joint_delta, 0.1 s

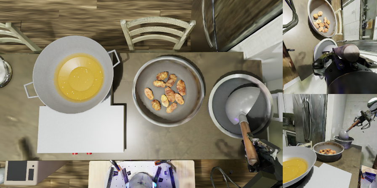R joints -22 -25 -36 -123 28 118 29, 346 -397 383, 68 10 -72, 73 -15 67, 31. Camera 454 -13 1011, 10 1 -99, -1 -100 -1

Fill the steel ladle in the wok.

R530516458537561457473469
